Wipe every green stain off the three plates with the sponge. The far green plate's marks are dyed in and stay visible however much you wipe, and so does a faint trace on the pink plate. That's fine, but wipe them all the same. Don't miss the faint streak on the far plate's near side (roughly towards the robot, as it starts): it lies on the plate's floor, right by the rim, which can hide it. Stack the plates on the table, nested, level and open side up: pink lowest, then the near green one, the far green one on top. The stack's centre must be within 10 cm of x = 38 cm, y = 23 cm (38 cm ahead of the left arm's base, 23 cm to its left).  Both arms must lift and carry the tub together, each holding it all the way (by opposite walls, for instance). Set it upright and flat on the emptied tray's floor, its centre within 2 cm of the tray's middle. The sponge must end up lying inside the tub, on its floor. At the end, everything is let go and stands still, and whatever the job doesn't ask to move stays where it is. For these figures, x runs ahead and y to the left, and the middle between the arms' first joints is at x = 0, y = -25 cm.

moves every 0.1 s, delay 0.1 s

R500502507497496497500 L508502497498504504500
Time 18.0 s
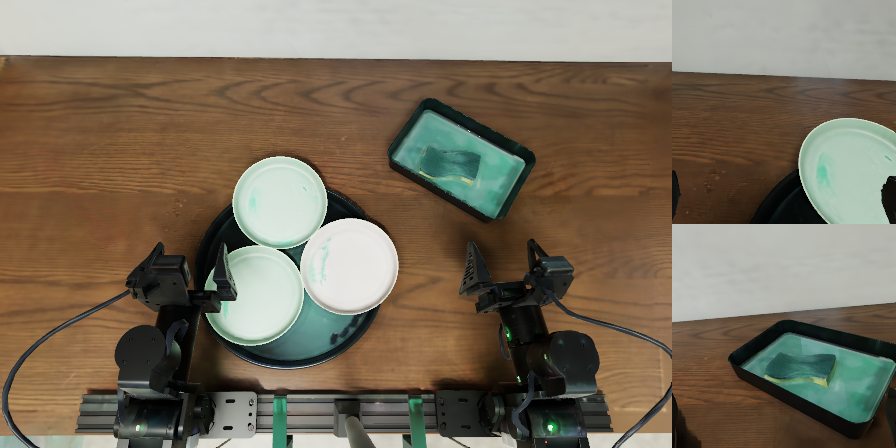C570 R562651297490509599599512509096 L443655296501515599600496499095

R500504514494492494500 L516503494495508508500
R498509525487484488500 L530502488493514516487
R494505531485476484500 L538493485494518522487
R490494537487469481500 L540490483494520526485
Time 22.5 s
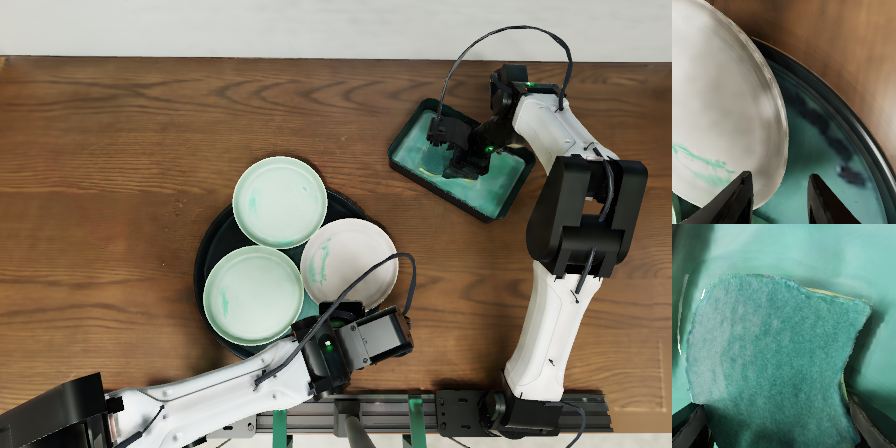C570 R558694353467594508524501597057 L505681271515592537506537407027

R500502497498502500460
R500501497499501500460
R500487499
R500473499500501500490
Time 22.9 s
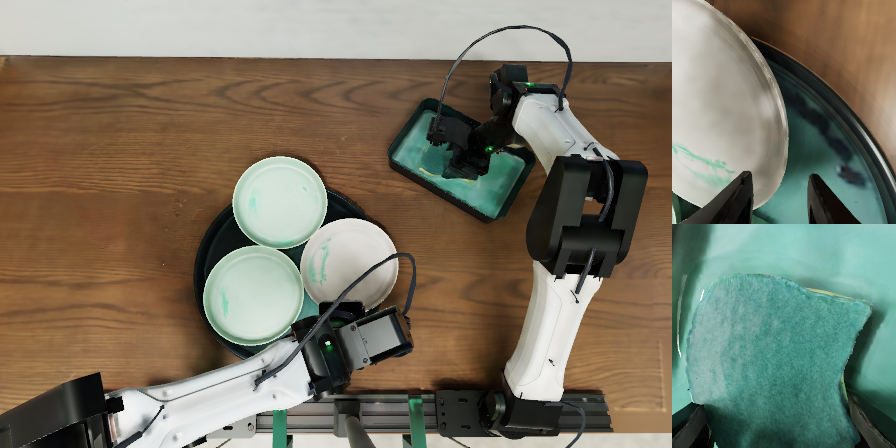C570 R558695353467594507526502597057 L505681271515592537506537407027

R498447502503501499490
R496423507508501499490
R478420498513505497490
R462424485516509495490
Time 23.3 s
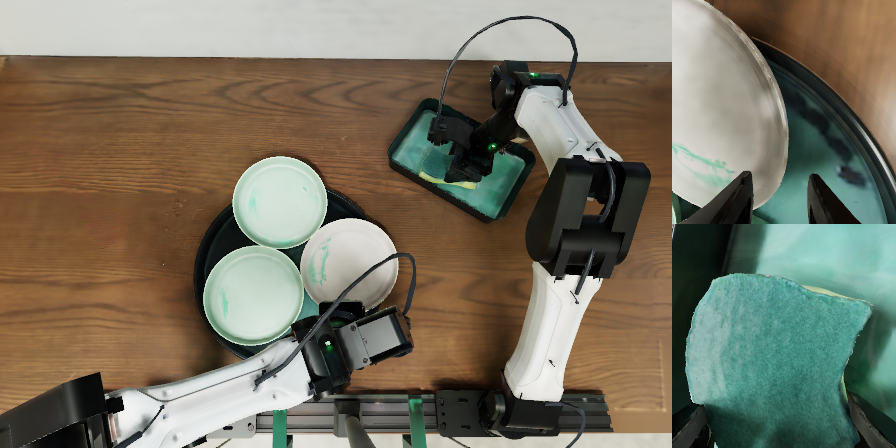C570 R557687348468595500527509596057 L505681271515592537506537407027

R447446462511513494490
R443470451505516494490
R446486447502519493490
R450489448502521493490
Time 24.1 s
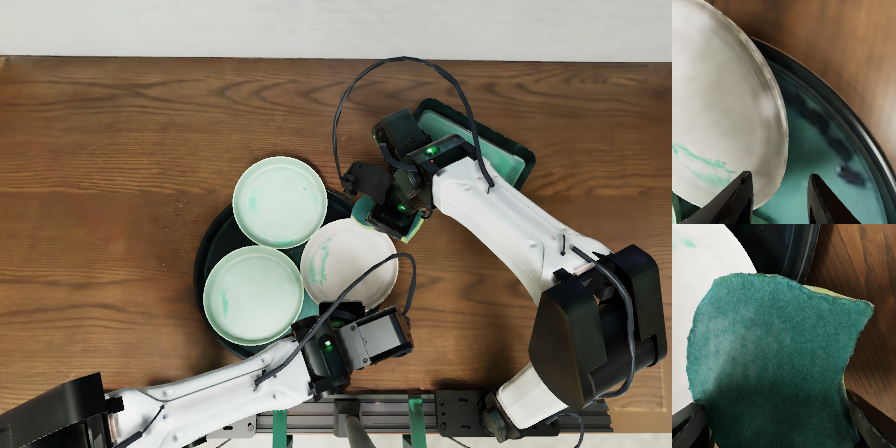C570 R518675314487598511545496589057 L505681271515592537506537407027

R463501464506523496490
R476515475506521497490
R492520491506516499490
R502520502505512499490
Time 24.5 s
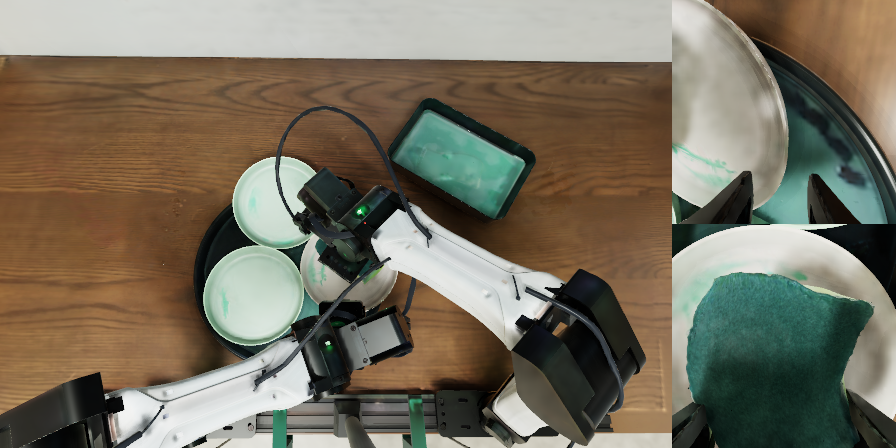C570 R504679299495599515557491581057 L505681271515592537506537407027

R505512506504507499490
R503504506503504500490
R500497506503502501490
R500495507503501501490
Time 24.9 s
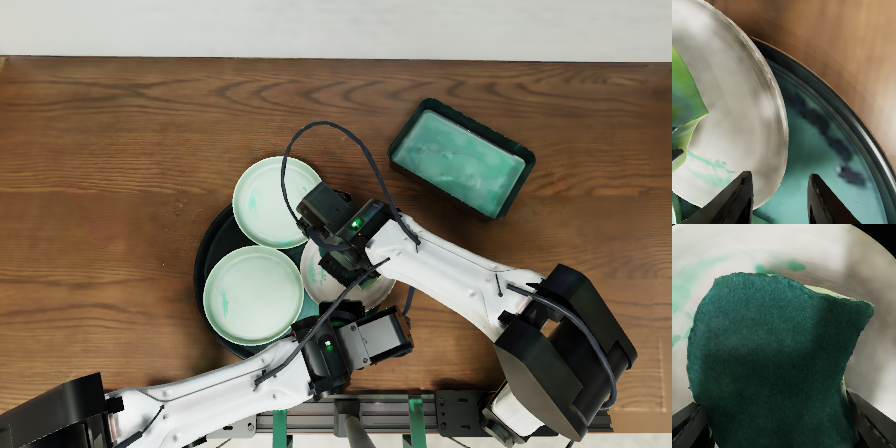C570 R505685299497599516563489577056 L505681271515592537506537407027

R500495506503501501490
R500495506503500501490
R500495505503500501490
R500495503
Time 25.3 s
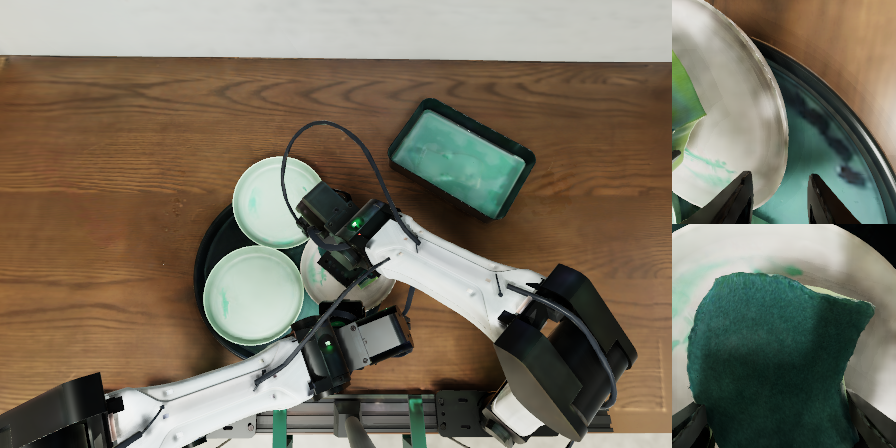C570 R505685299497598517564489576056 L505681271515592537506537407027

R500496502
R499496502
R499496501
R499496501
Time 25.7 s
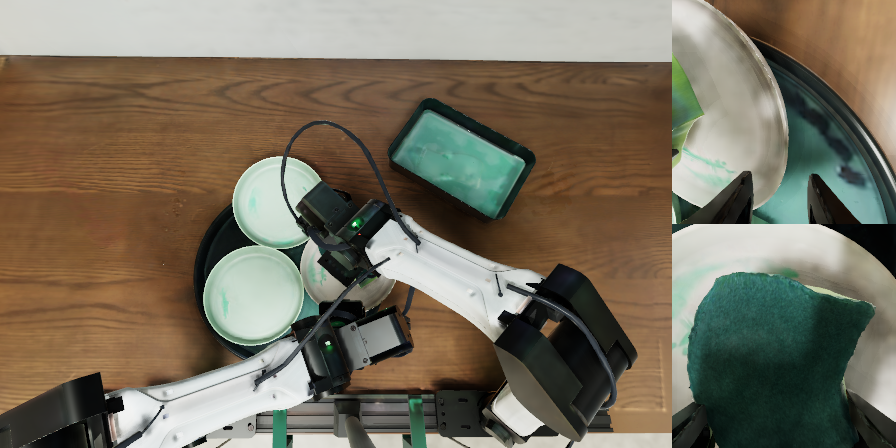C570 R505684300497598518564488576056 L505681271515592537506537407027

R499496501
R499496501
R499497500
hold
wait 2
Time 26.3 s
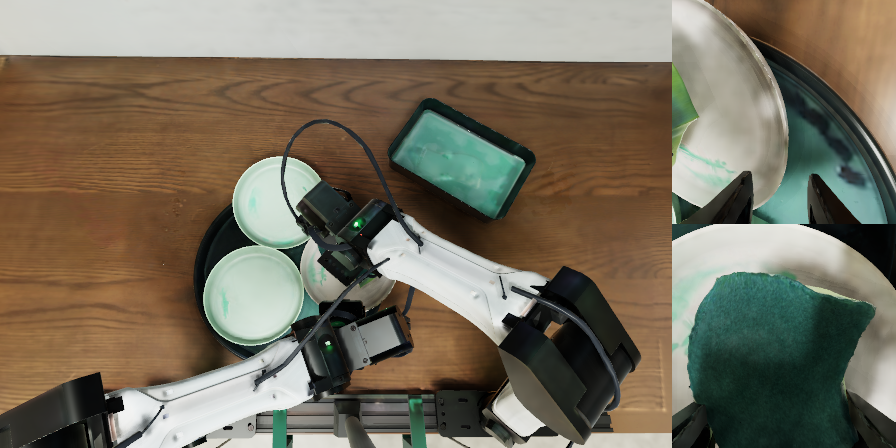C570 R505683300496598519564488576056 L505681271515592537506537407027

hold
L500512504
L499524508500499501500
R499509500 L497531509500499503500
R497518501 L496530510499500504500
R499522498498500499490 L498521509500501502493
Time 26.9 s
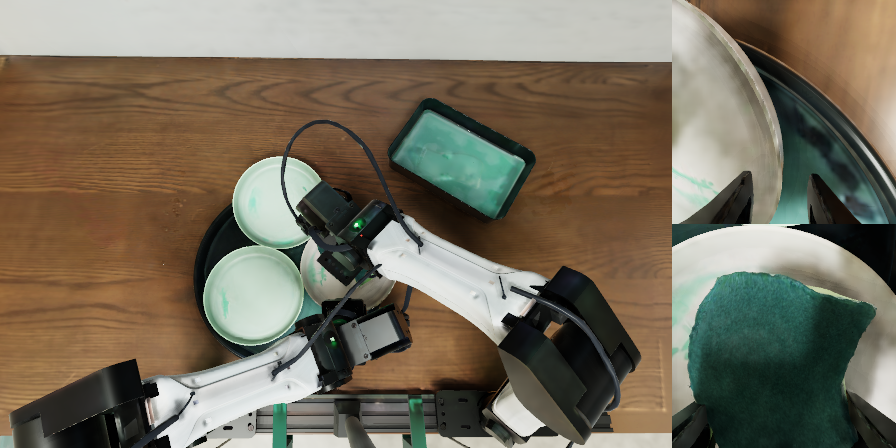C570 R504684301495598521564487576056 L506688273516591538508537407027

R503526496496501497490 L498515507500501502493
R506528494495501496490 L498508503
R507528493495501495490 L498504502
R505521493495501496490 L498501502499501501480
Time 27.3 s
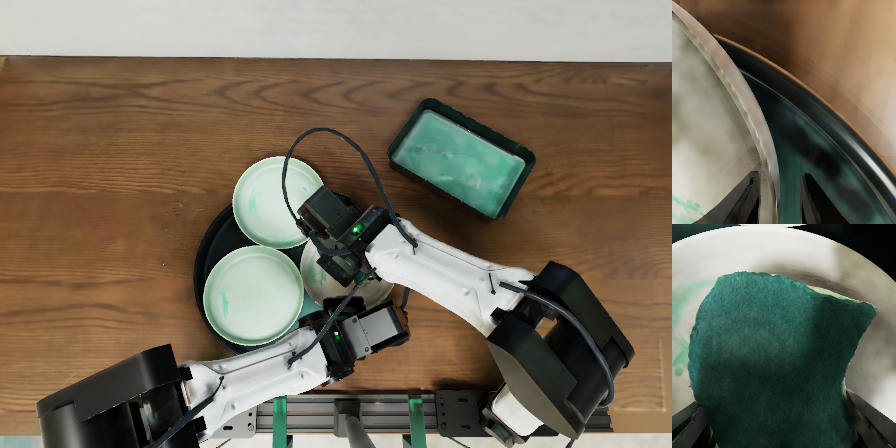C570 R504688301495598521564487576056 L506692275515591538507538408020

R503516495496501497490 L498501502500500501480
R502513497497501497490 L498501501
R502512497497501497490
R503512497497501497490
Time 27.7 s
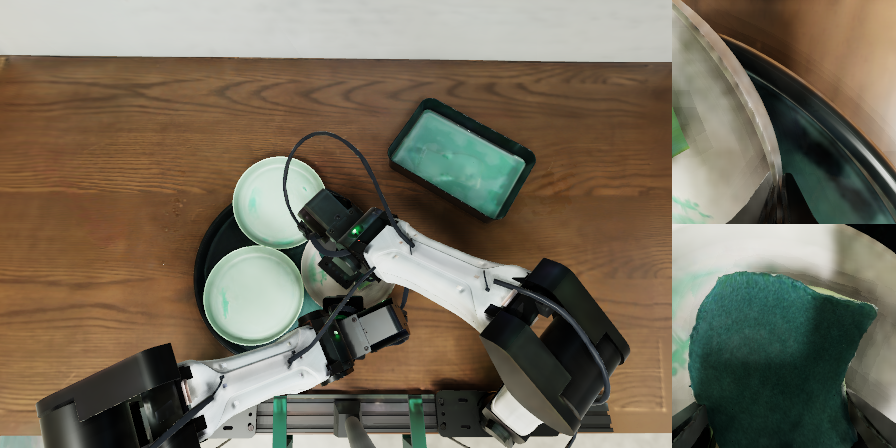C570 R505690300496598520564488576056 L506692275515591538507537407003

R502512497497501497490
R501511496496495498490
R500509496495489498490
R498507494493478499490
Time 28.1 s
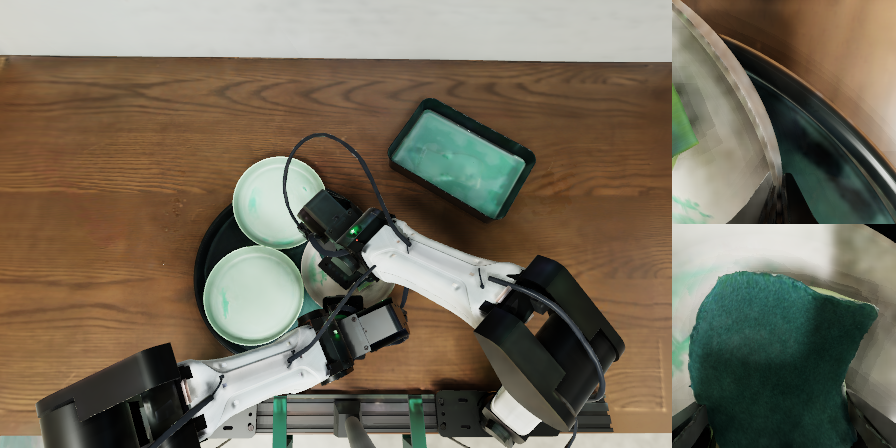C570 R505691300497598519563487577056 L506693275515591538507537407003

R495507492492469499490
R494508489489462499490
R493507487488458500490
R495507483487455500490
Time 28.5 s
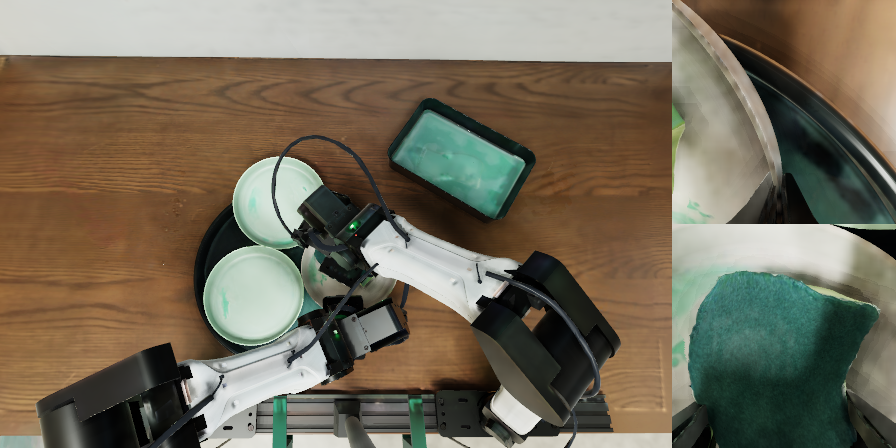C570 R503691300494599515541488590056 L506693275515591538507537407003

R496508481486454500490
R499507481486453500490
R501507482486454500490
R504506482487454501490
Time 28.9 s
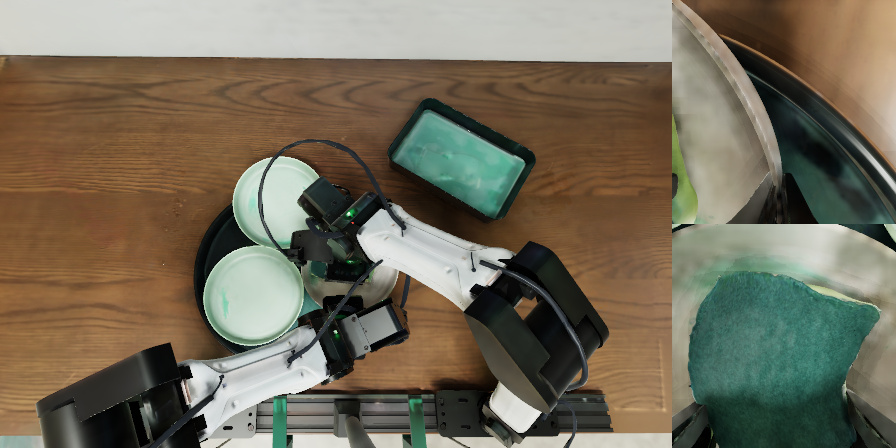C570 R502691297491600502501498600055 L506693275515591538507537407003

R505506485488455501490
R505503489490462501490
R504500493492468502490
R500489502496479505490
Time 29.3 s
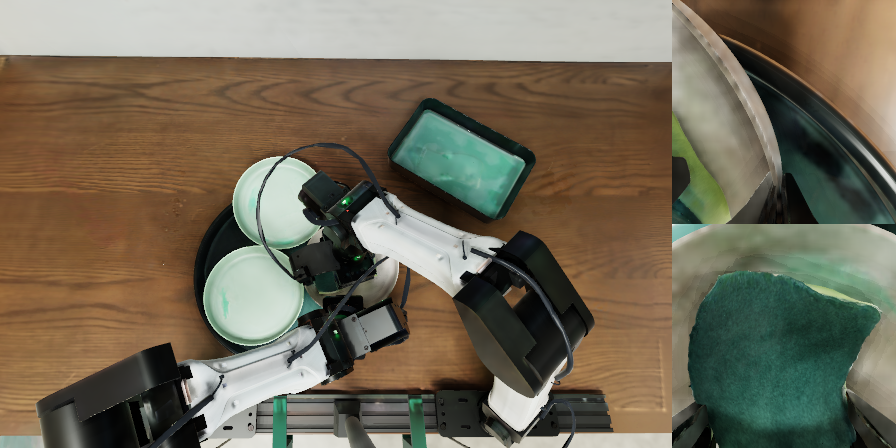C570 R502691294494599490462507592055 L506693275515591538507537407003

R496479511499487509490
R495459514500494510490
R493440514500497510490
R498441536502501512490 L502500497498499498498
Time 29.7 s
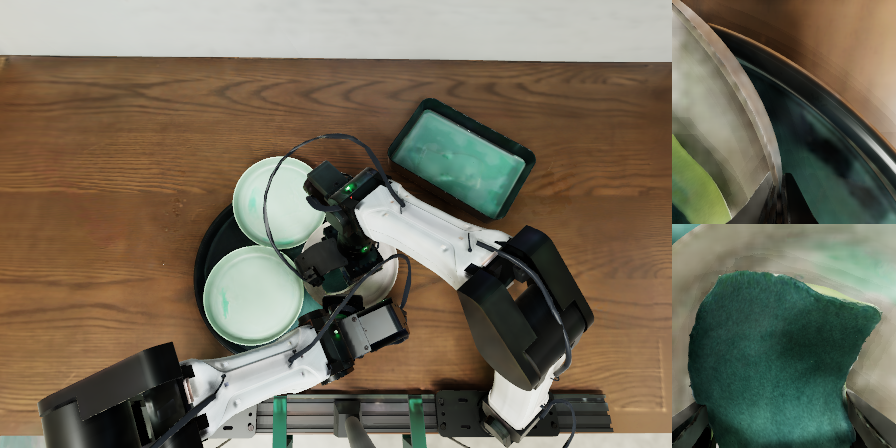C570 R505687295495599484451512586055 L505693276513591540505539408003

R504448558504503515490 L502500497498499498498
R515466575503506514490 L502500498498499498498
R520486576500505512490 L502500498498499498498
R519499569498504510490 L511493497498500497498
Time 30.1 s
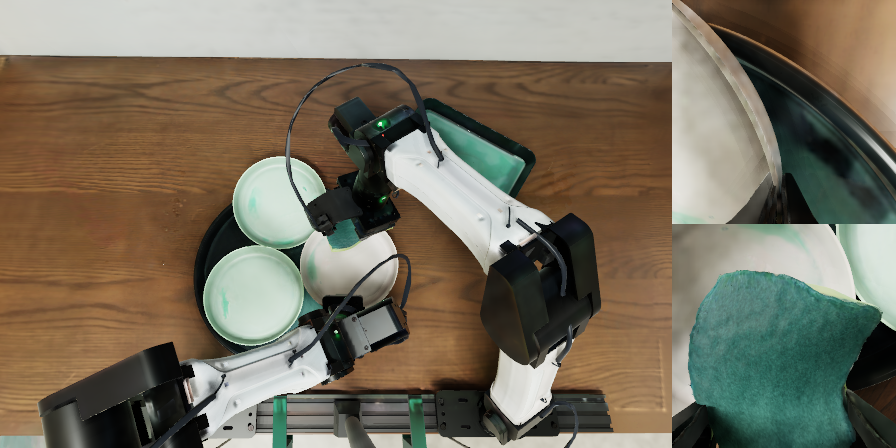C570 R508673314485598488457505590055 L505693276513591540505539408003

R516499563499503510490 L520487498499499495498
R509493549501501510490 L529473499500500494498
R504491537502500510490 L534462500501500493498
R499490519501499508490 L534438500503500493498
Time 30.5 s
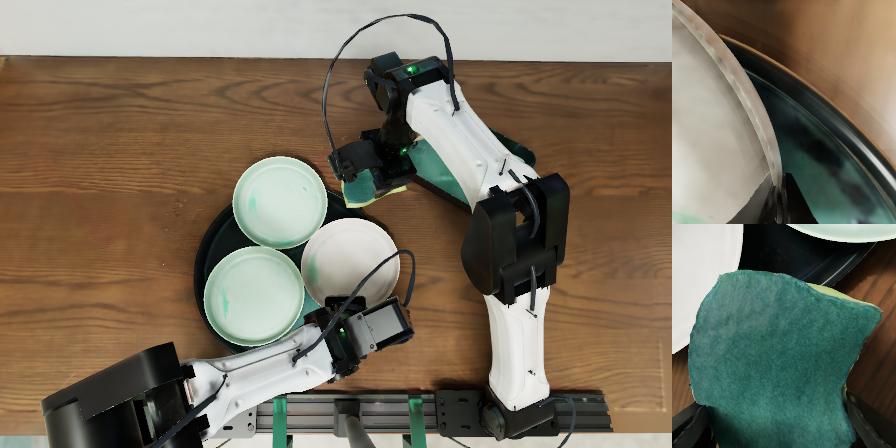C570 R516676333480597487463505593055 L507691275512592537506536407003

R496491510501499507490 L531420500503499492498
R496491504501499506490 L502423510504494492498
R496491503501499505490 L476433520505490490498
R497491503501499505490 L447457526503487494498
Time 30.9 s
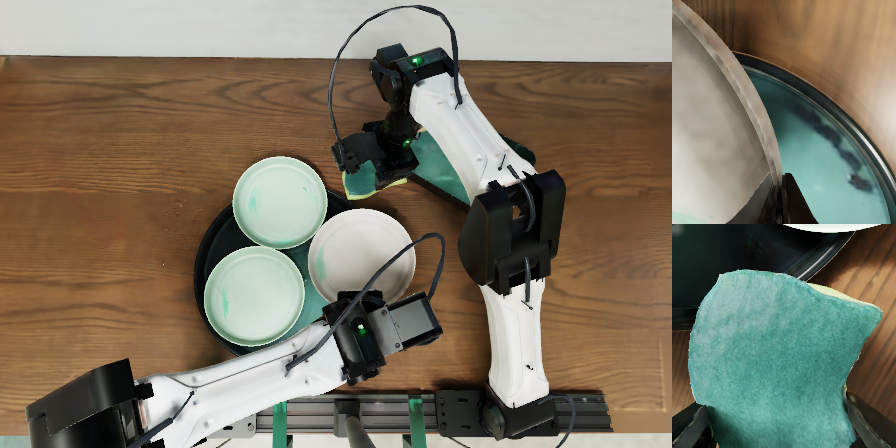C570 R516676336478597487462504592055 L508674274510593535507535407003

R497491503501499505490 L433474531502486497498
R498492503501500504490 L426487527501488500498
R499495502 L424492525500491502498
R499497501 L425491525501492501498
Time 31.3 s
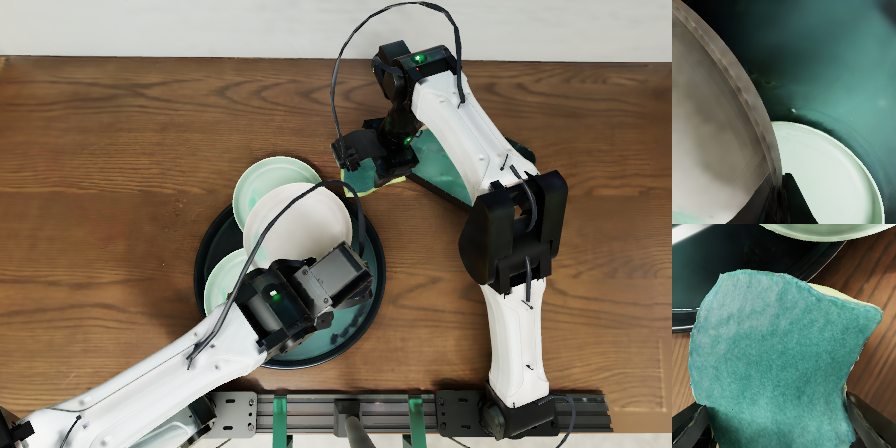C570 R515674337475596487461502592055 L484667284503593536528534410003

R499497500 L425491525501494502498
R500498500 L425492523500495503498
L426492523500496504498
L426493523500497504498
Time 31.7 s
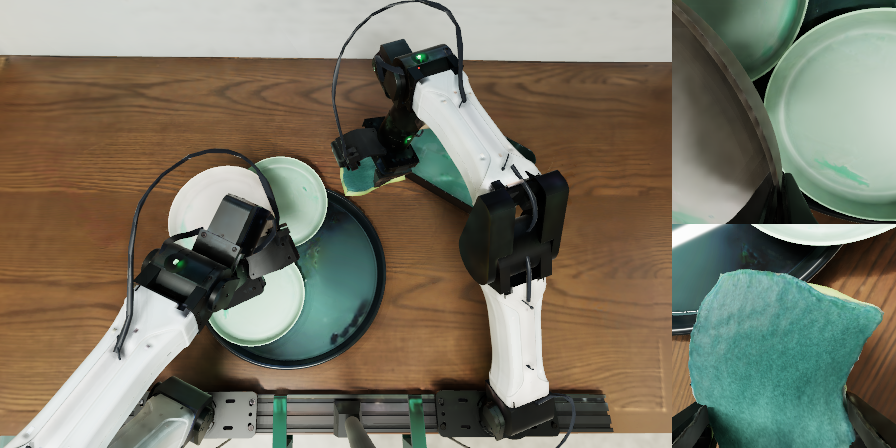C570 R515674337474596487461502592055 L456667292493594533544533417003

L427493525500497504498
L427492530500497504498
L426487536502497504498
L425485538504497505498
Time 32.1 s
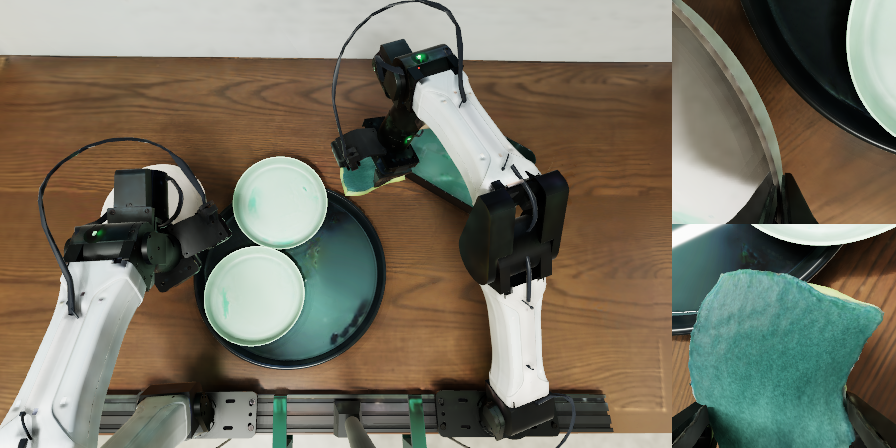C570 R515674337474596487461502592055 L429669297486596525556529422003

L424487537504496505498
L437502532503497505498
L449516528504498505498
L471529519503501503498
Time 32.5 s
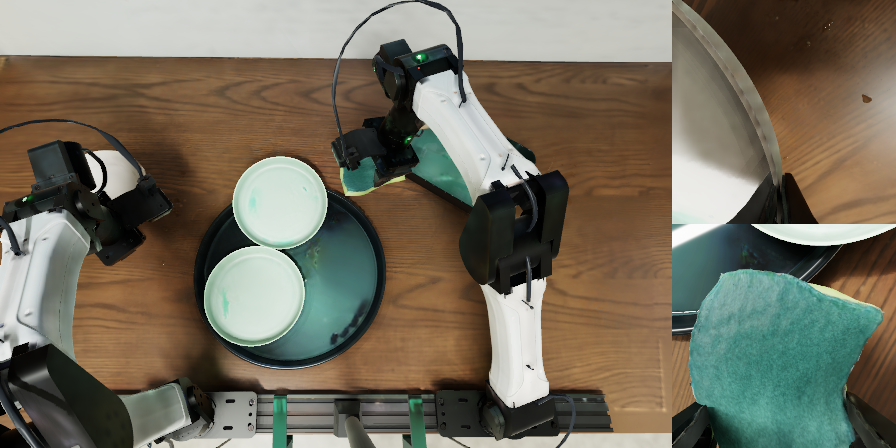C570 R515674337474596487461502592055 L405672306480595523563530428003

L485535512502502502498
L496534504501503501498
L499530501
L498514503
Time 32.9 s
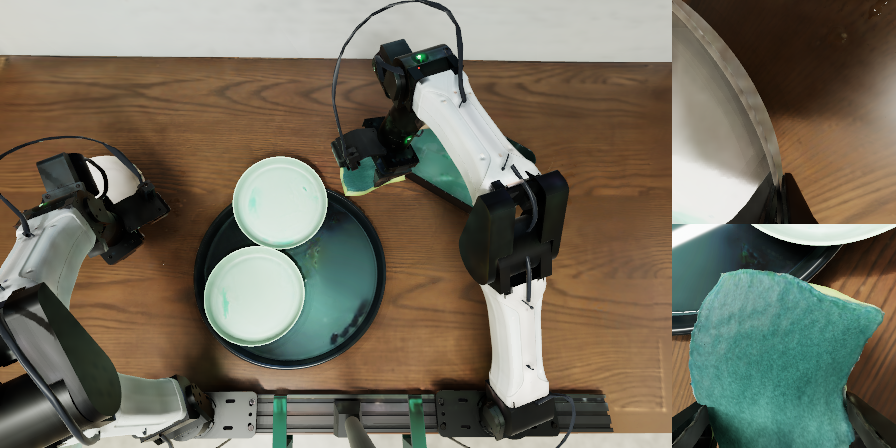C570 R515674337474596487461502592055 L400685309478595524562532428003

L497502504
L497496506502501501498
L496494507503501501498
L496494507503501501498
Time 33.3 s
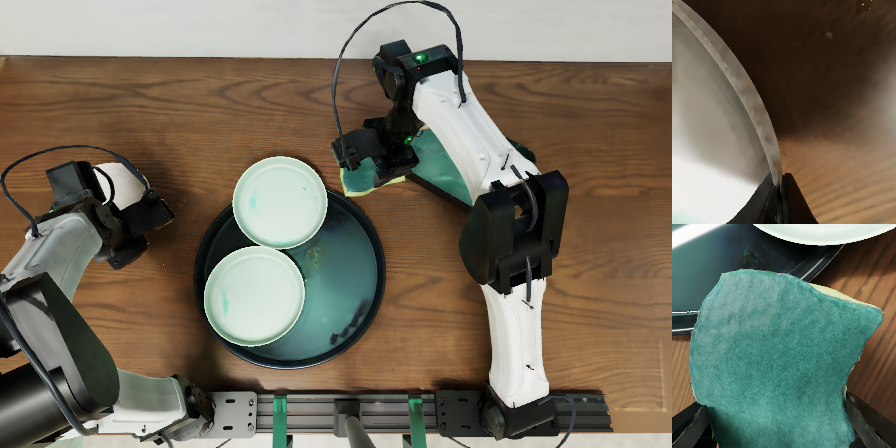C570 R515674337474596487461502592055 L401688308479595523562531428003

L496494507503501502498
L497494507503501501498
L498495505
L498495505
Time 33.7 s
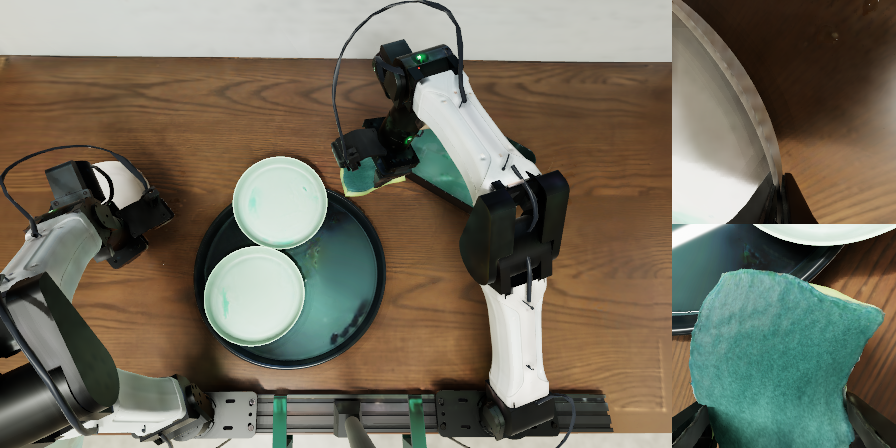C570 R515674336474596487461502592055 L400688309479595524561532428003

L498495505
L498495504
L498496504
L498497503
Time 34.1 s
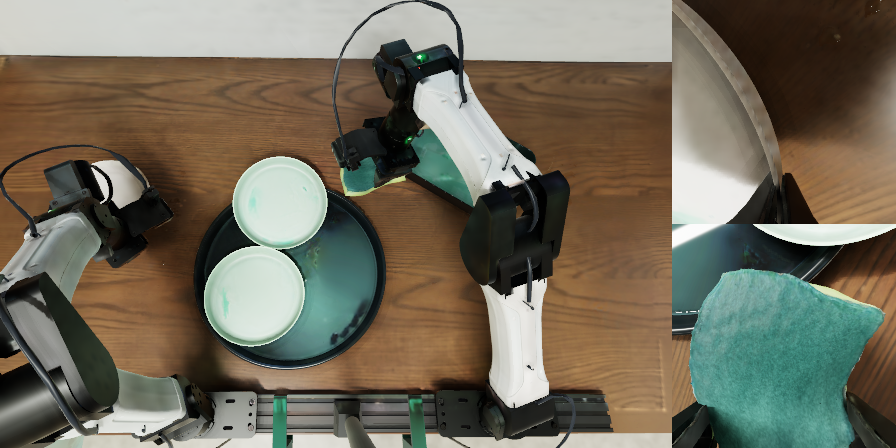C570 R515674337474596487461502592055 L400688309479595524561532428003

L499497502
L499498501
hold
hold
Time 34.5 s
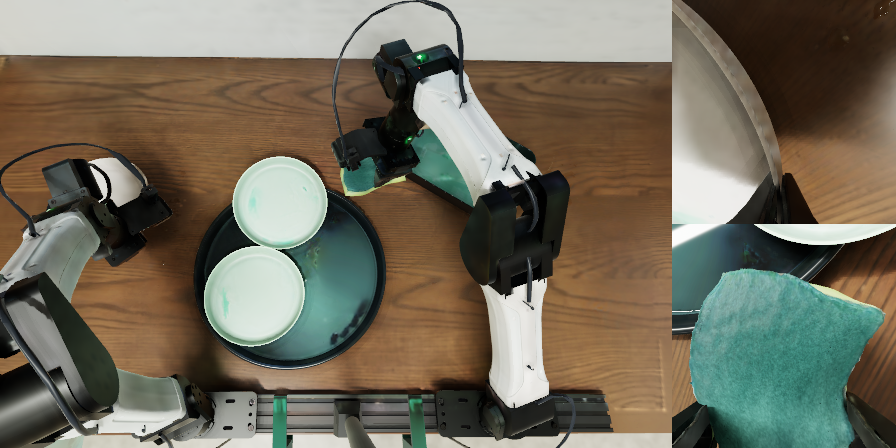C570 R515674337474596487461502592055 L400687310478594525561533428003

hold
L501507501500500499498
L502514501499500497498
L503519499498500497498
L504524496497500497498
L503521495497500498498
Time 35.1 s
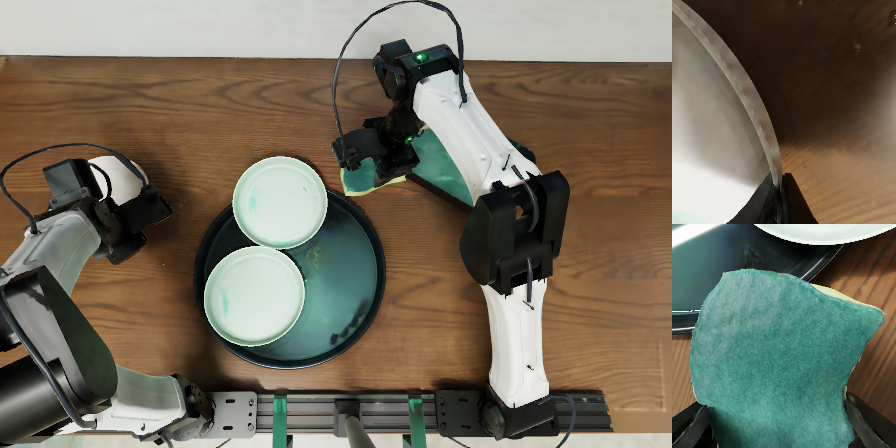C570 R515674337474596487461502592054 L399689312479594527561534429003

L505521491496500497498
L506519488495500497498
L506517488495500497498
L506516488495500498517
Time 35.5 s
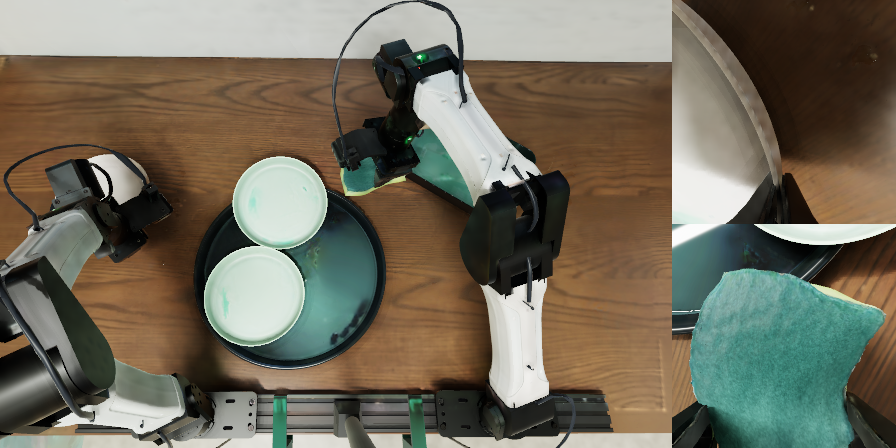C570 R515674337474596487461502592054 L399691313479594528561535429003

L506515488496500498517
L506515488496500498512
L507515487495500497500
L505512490496500498500
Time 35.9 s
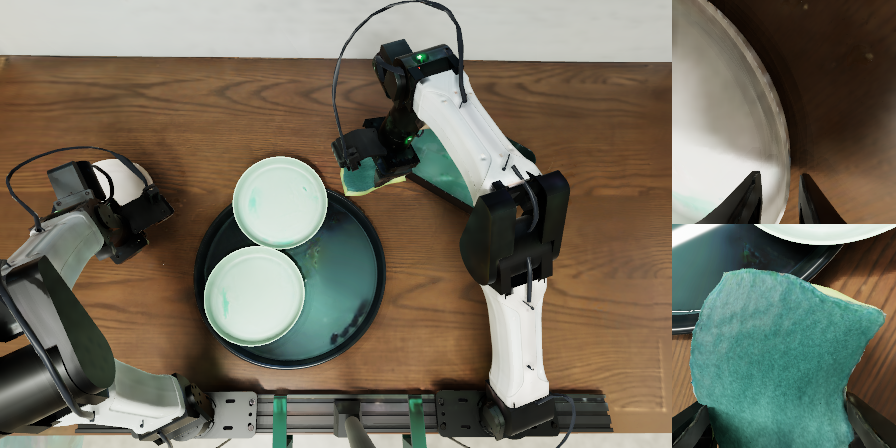C570 R515674337474596487461502592054 L399692312479594528561534429019

L503508493497500499500
L501493499500500500509
L498478505503500502509
L501454504504500502505
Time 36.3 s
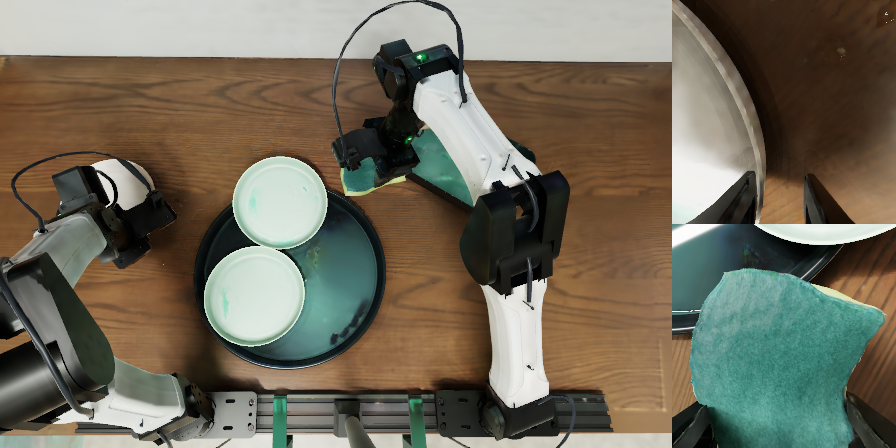C570 R515674337474596487461502592054 L400694310481595524562531428025

L502430505506500503500
L518427498509502505500
L536439487510504505500
L555464470506506504500
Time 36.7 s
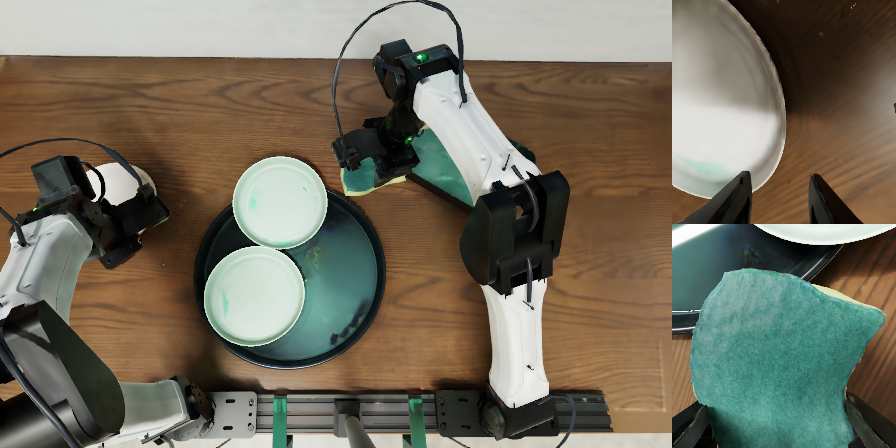C570 R515674337474596487461502592054 L404679306481595525561532427028

L564484459503505502500
R490500491499497500490 L564493456502504502500
R481500481499495500490 L562494456502502503500
R465500465500492500490 L560493457503501503500
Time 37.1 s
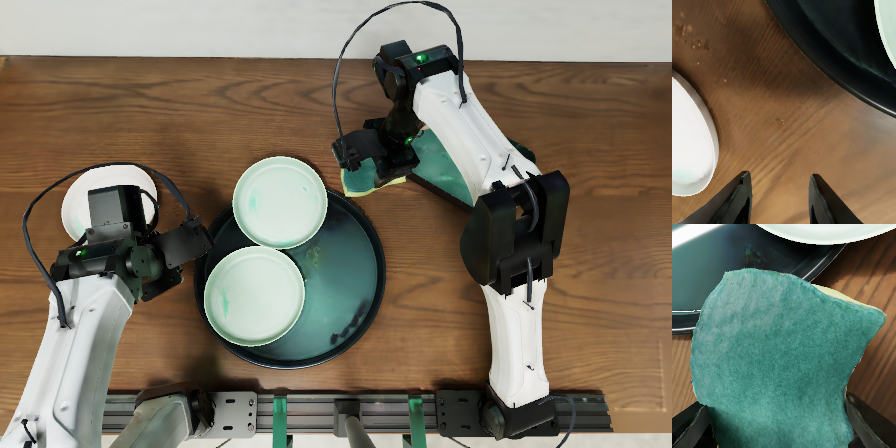C570 R515674335475596486461503592054 L427674292484595528550532420028

R450498453501489501490 L559494457504499503500
R440496444501487501490 L557494458505497502500
R440497442500488501490 L556495459506495501500
R442500443499489501490 L556495460508492501500
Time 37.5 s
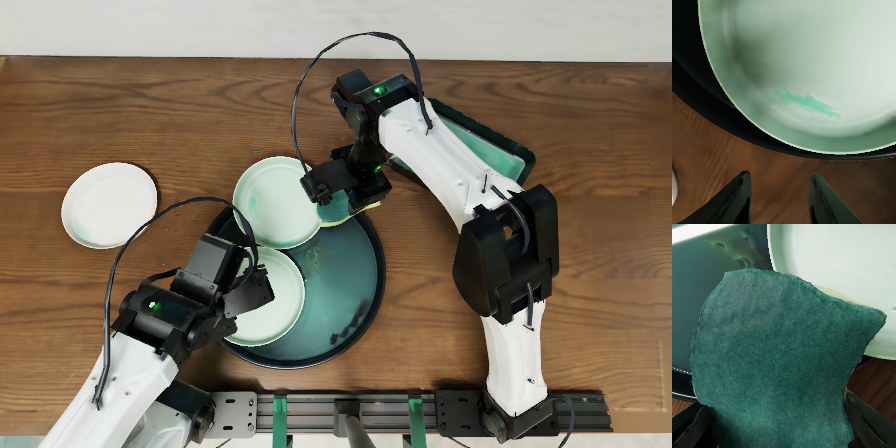C570 R500674320477596484449502586054 L451673275485595527536530412028

R443501443499490500490 L557495461508490499500
R443501443499490500490 L548507475509488497500
R442501442499490500490 L540520487510487494500
R442501442499490501490 L522524498509489495500
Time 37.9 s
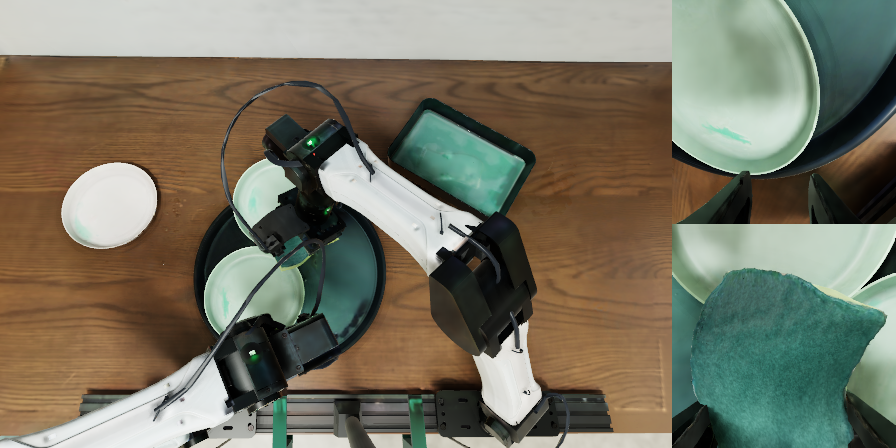C570 R481675301480596480436503577054 L469677261482594528531532411028

R441501444500490501490 L504525502506491498500
R450516458500492501490 L497513505505494499500
R460535470500495501490 L498503505505497500500
R478546484498498498490 L500498505505498500500
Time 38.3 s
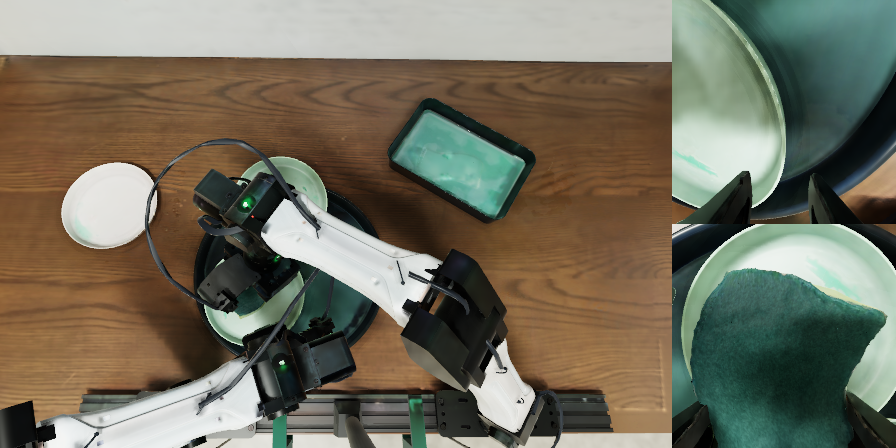C570 R464674283479596480426499567054 L472685260483594529538533414028

R494547491496501495490 L500497505505499500500
R501536494496501495490 L500497506505499500500
R501525495497500496490 L501497506504499499500
R500518495498500497490 L501497504504500499500
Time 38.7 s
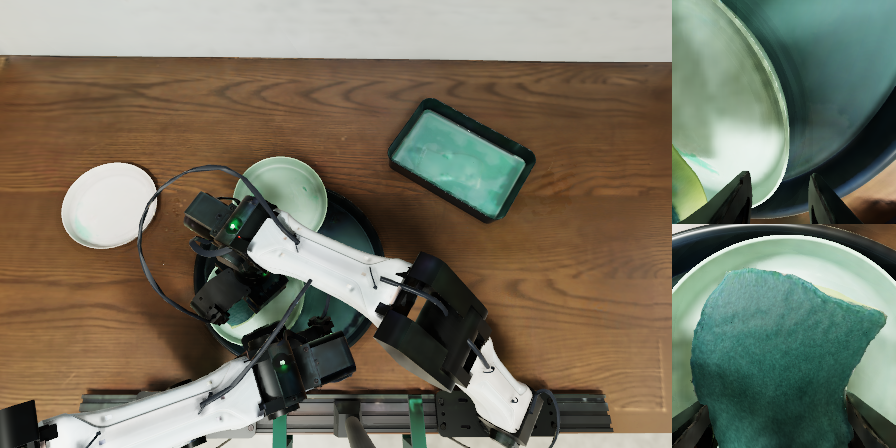C570 R461683281480596479426499567054 L471685261482594530539535415028

R499517496498500497490 L500498502
R499517496498500497490 L500498501
R499516496498500497490
R500514497498500497490
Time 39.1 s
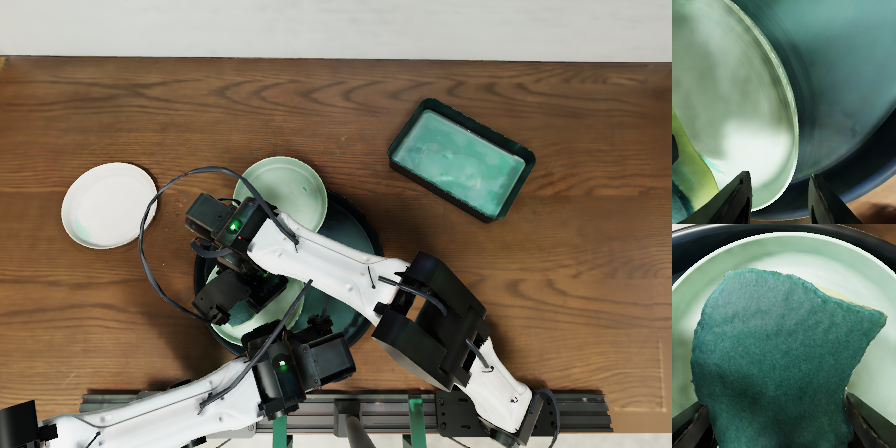C570 R461684280481596479426500567054 L471684262482593533539537416028

R500509498
R499503499
R498500500
R498499500
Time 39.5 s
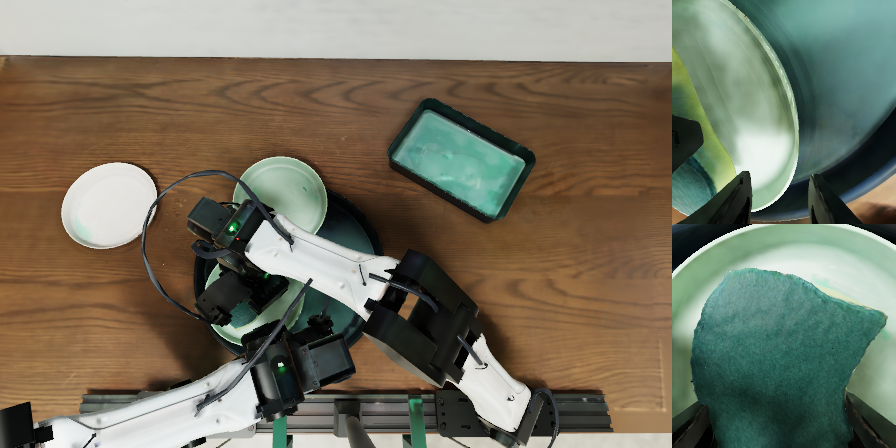C570 R461687280483596477426503568054 L471684262483593533539537416028

R498499500
R498498500
R498498500
R498498500
R498498500
R498498500
R498498500
R498498500
hold
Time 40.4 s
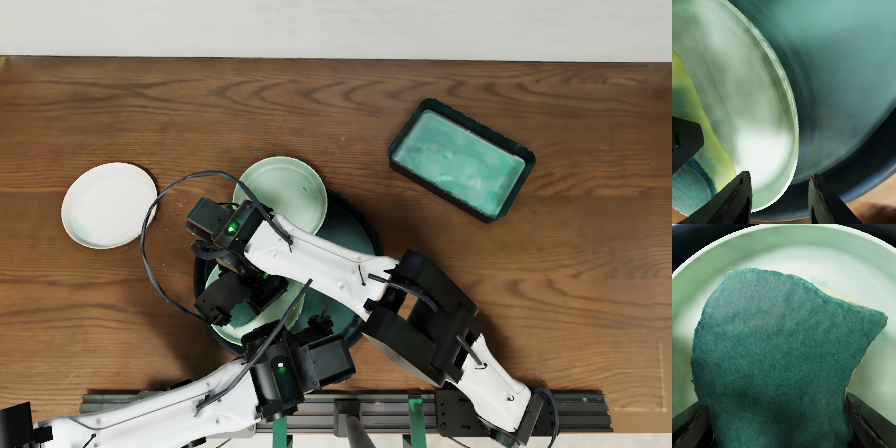C570 R461687280483596477426503568054 L471684262483593533539537416028

hold
hold
hold
L499512501
L499523501
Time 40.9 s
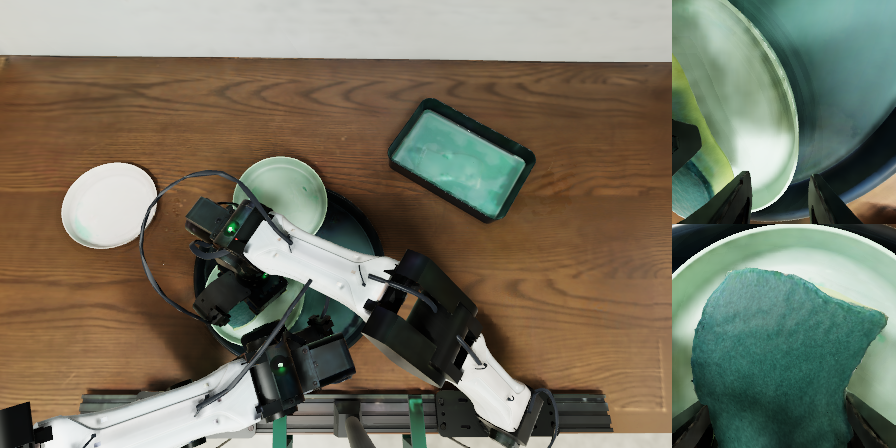C570 R461687280482596477426502567054 L472684262483593533540537416028

R500509498501498500490 L495528503
R500517496502496499490 L491527505498499504500
R503522494501495498490 L492521505498500504491
R509526493499496495490 L492516504498500504491
